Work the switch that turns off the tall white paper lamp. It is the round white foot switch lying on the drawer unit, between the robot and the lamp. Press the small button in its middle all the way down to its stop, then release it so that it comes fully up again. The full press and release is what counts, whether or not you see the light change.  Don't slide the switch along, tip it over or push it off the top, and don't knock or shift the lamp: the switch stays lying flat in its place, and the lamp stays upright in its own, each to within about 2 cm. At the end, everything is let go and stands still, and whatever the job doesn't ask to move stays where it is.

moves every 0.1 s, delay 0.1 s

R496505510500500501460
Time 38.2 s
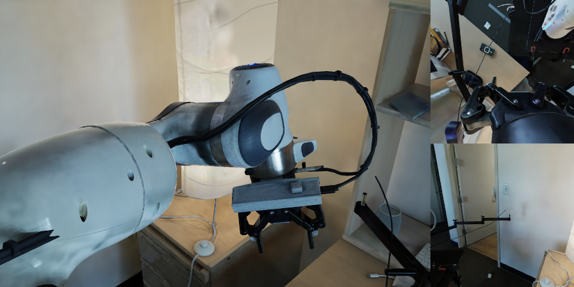C530 R535640392522597486404524514087e452569303

R492510520501500501460
R488517532501501502460
R486521541502501502460
R487521542502502502460
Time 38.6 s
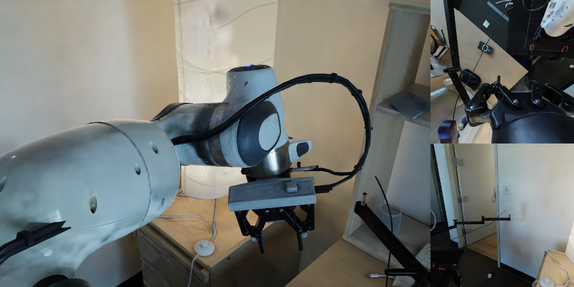C530 R533642397521597487404523514062e454568305

R487522543502502502460
R487522544502502502460
R486522545502502503460
R490516536501502502469
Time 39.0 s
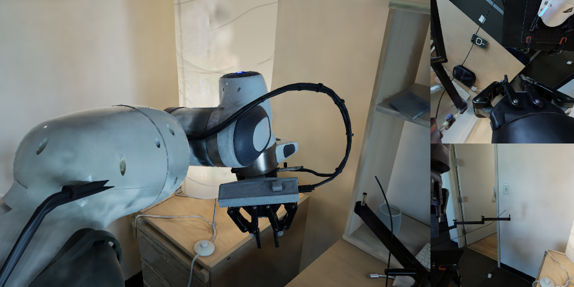C530 R528649408519598489403520514026e458564312

R491515537501502502478
R491515541501503502487
R489517545502503502500
R492514538501502502500
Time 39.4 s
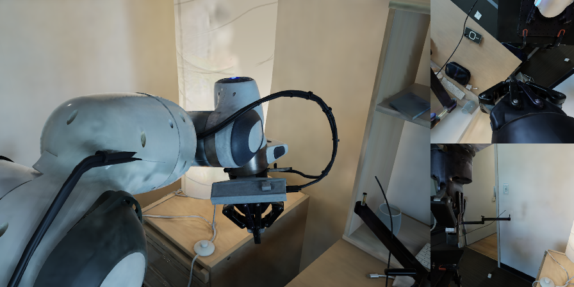C530 R524655418516598490403518515000e461562320

R492516539
R491517542501502502500
R489519546502502502500
R491516539502502502500
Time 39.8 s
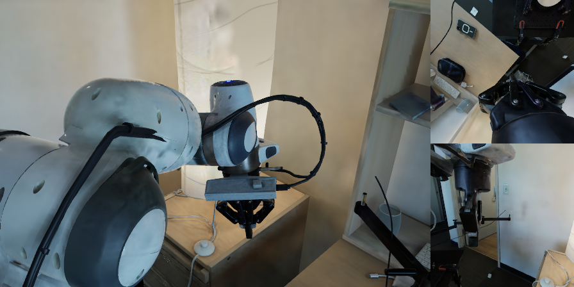C530 R520661429514599491402515516000e464560329

R491517539501502502500
R490518541502503502500
R489520546502503503500
R491517539501502502500
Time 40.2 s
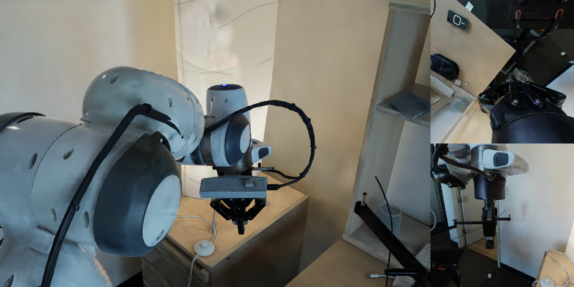C530 R517666437512599492402513517000e467559337

R491519540501502502500
R490520542502502502500
R488522546502502503500
R491518538501502502500
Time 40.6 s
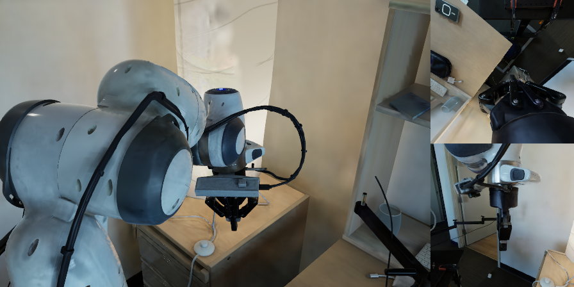C530 R513672447510599493402511517000e469559347

R491520540501502502500
R490521542502502502500
R488524546502502502500
R491520539502502502500
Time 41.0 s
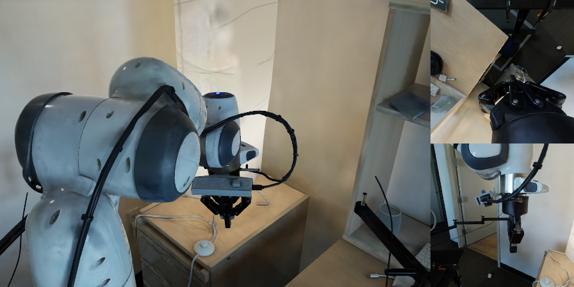C530 R510679458507600495402508518000e470561358

R490522540502502502500
R490523542502503503500
R488525545502503503500
R491521538502502502500
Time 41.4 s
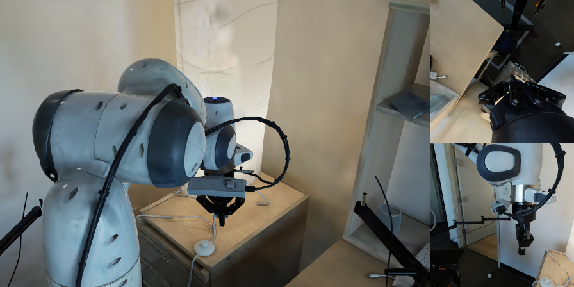C530 R506685467505600496402506519000e472564368

R490523539502502502500
R490525541502502502500
R488528545502502503500
R490523538502502502500
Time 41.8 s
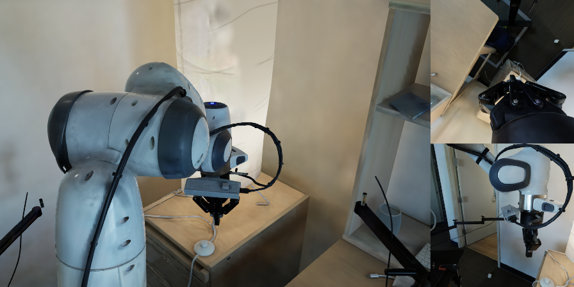C530 R503691475504600497402504519000e472567376

R490526539502502502500
R490528540502502502500
R489530543503502503500
R491525537502502502500
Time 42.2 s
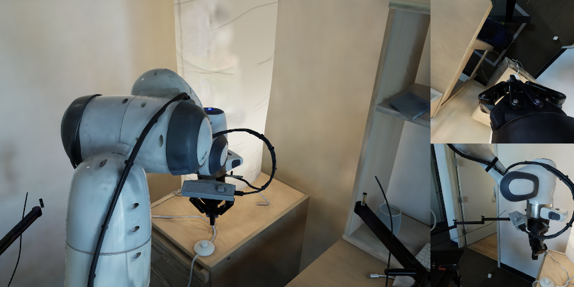C530 R500699483502600498402502520000e473573385

R491528537502502502500
R490530538
R489533541
R491528535
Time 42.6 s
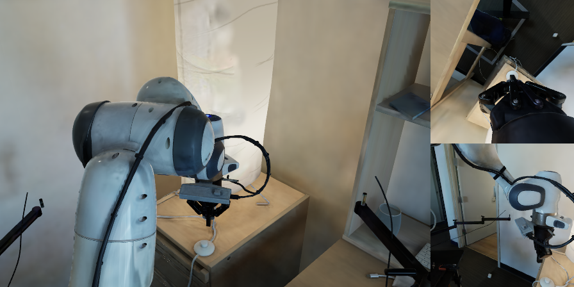C530 R497707491501600499402501520000e474579393

R491530534
R493529532
R493528531
R494522526
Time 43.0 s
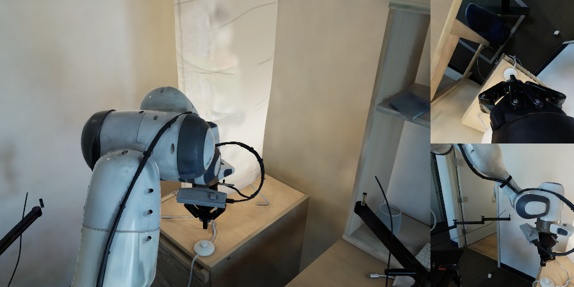C530 R495716498501600499402501520000e474586400

R495520523
R496517521
R496515519
R496513517
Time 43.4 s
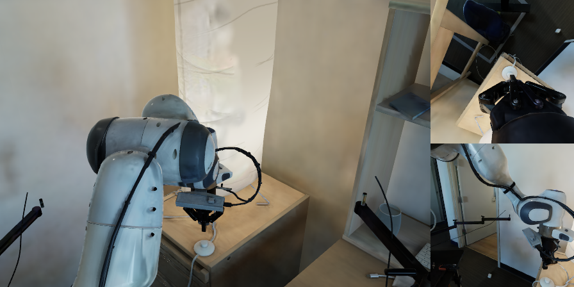C530 R494722502501600498402501520000e474591405

R496511516
R497508514
R497507513
R497508513
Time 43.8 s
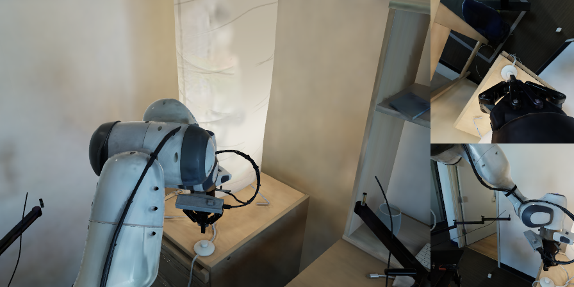C530 R493725504501600498402501520000e474594407

R497509513
R497508512
R497506511
R497504510
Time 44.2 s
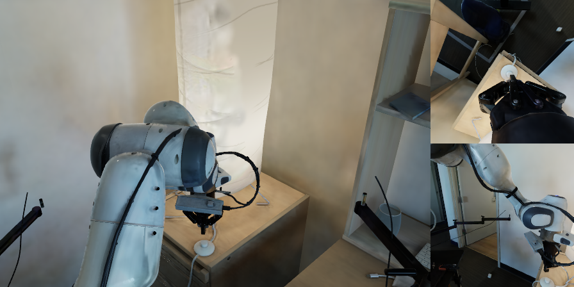C530 R493727504501600498402501520000e474595408

R498502510
R498501508
R499501505
R500500503
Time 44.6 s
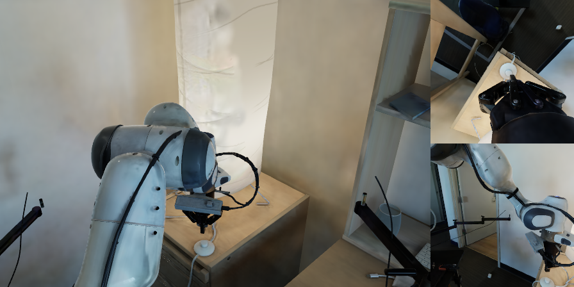C530 R493727507500600500402500521000e474596409

hold
hold
hold
hold
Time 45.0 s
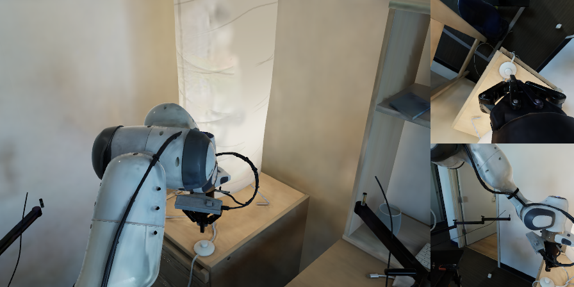C530 R493727507500600500402500522000e475597409

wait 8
R502506500
R504513500
R505519501
R505523502
R503524504
R502523505
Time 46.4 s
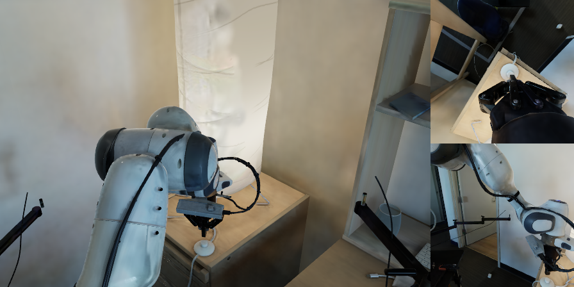C530 R494732506500600499403500522000e475599410

R501516506
R501513506
R502511506
R502508505
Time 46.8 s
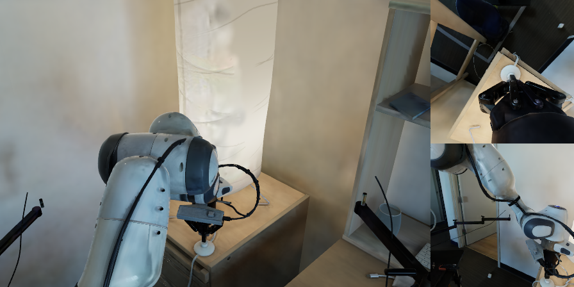C530 R494737506500600499403500522000e476602412

R502508505
R501509505
R501509505
R501509505
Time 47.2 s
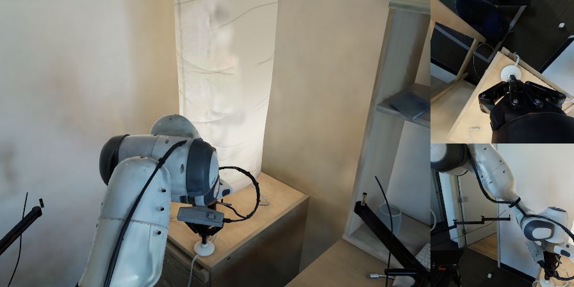C530 R494739506500600499403500522000e476604413

R501509504
R501508504
R501507504
R501508504
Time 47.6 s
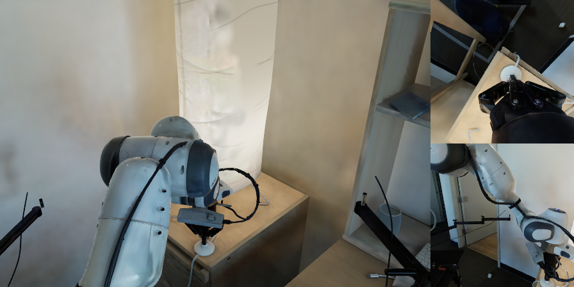C530 R494740507500600499403500522000e476605413

R501508504
R501508504
R501508503
R501508503
R501507502
R501506502
R501505501
R501505500
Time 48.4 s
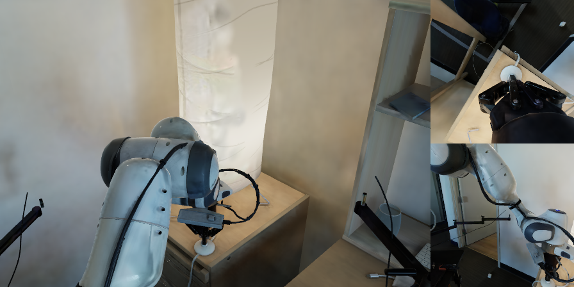C530 R494740508500600500403500522000e476605413

R501505499
R501505499
R501505499
R501505499
R501505499
R500505499
R500505499
R500505499
R500487499500500500540
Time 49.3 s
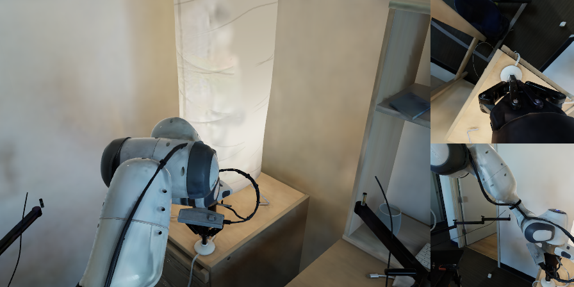C530 R494740508500600500402500522000e476605413

R500470499500500500540
R500450498499500500540
R500433496499500500540
R499428492498500500540
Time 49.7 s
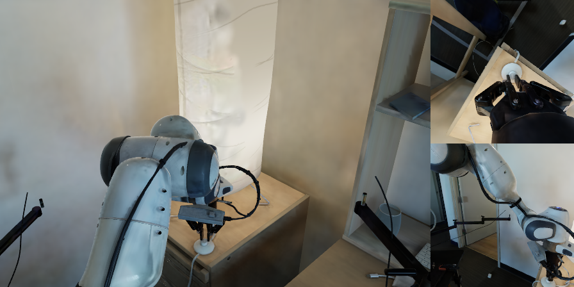C530 R495734511500600502402500522027e476602412

R498429488497500500540
R498443484496500500540
R497457481496500500540
R497472480496500500534
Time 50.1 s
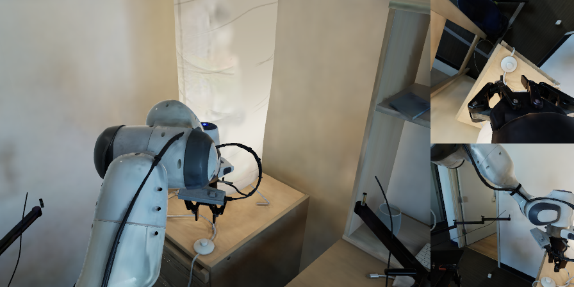C530 R495720512500600503402499522057e475596408

R497481481496500500526
R497485481496500500517
R498486482497500500509
R498485483497500500500
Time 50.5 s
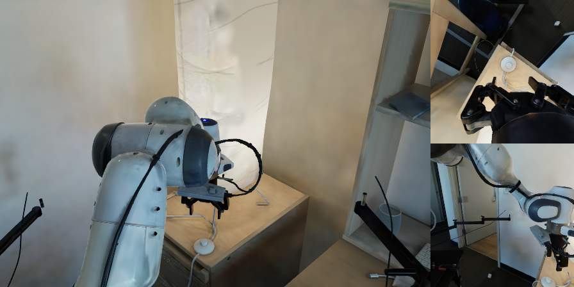C530 R495718512500600503402499522087e475594407

R498484484497500500500
R498484486
R499487490
R500492494
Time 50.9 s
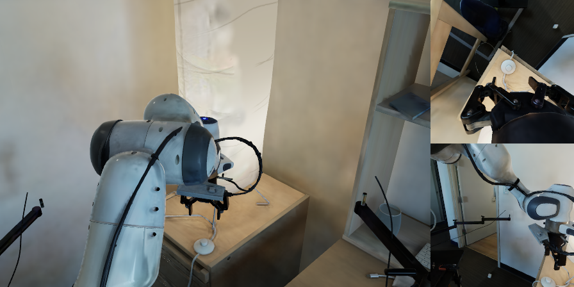C530 R494716509499600500402499522087e475592406

R500497497
hold
R501503502
R501503503
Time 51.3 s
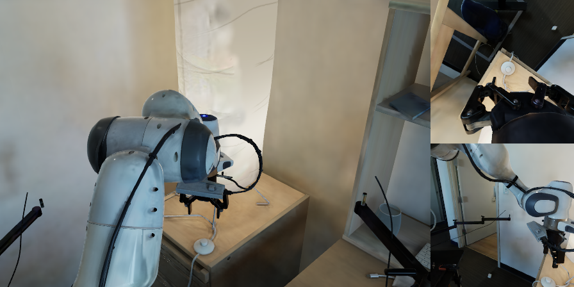C530 R494713507499600500402499522087e475590404

R501502504
R501502504
R501502504
R501502504
R501502504
R501502504
R501502504
R501501504
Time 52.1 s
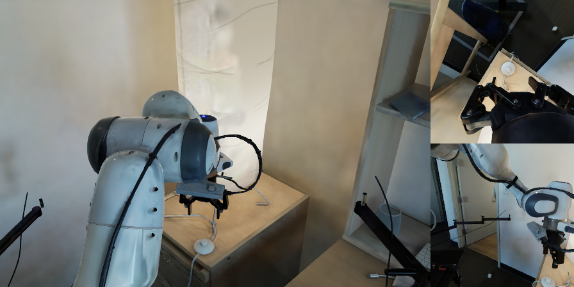C530 R494714507499600499402499522087e475590404

R501501503
R501500502
hold
hold
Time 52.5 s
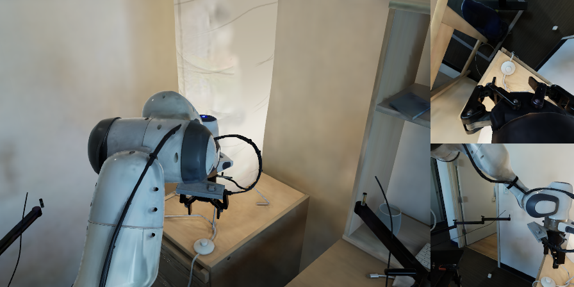C530 R494714507499600500402500522087e475591405

hold
hold
hold
hold
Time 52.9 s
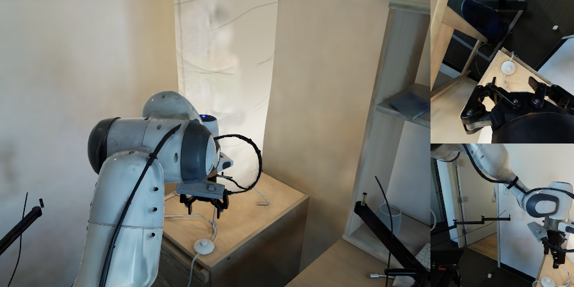C530 R494714508500600500402500522087e475591405

hold
hold
hold
hold
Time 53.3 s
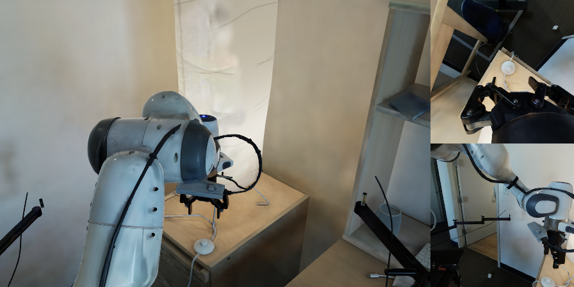C530 R494714508500600500402500522087e475591405

hold
hold
hold
hold
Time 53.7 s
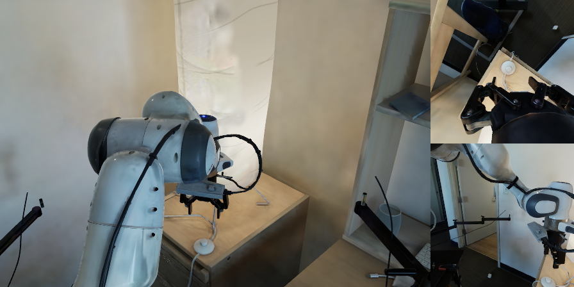C530 R494714508500600500402500522087e475591405

done
